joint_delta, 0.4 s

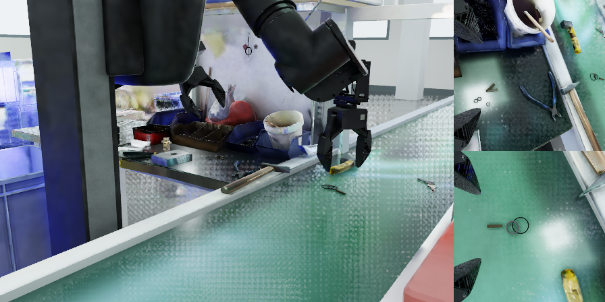R joints 11 -44 8 -120 51 51 92, 296 -381 56, 0 0 -100, 90 -43 -1, 92. L joints -1 20 -7 -119 -40 6 -93, 378 106 143, 11 -56 -82, -93 23 -28, 92. Camera -711 -795 364, 77 60 -24, 61 -79 0

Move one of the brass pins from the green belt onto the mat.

L395535291572378376454500
